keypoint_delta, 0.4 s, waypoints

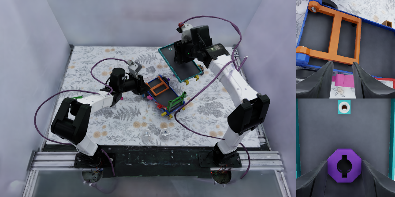R 144 666 622, -41 61 68, 88 4 48, 42. L -13 804 545, 80 32 50, 59 -36 -72, 24. Camera 937, -1 86 50, 100 1 0

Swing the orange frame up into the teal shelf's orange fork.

R508515505540529492464523455 L531507513491524502485503515
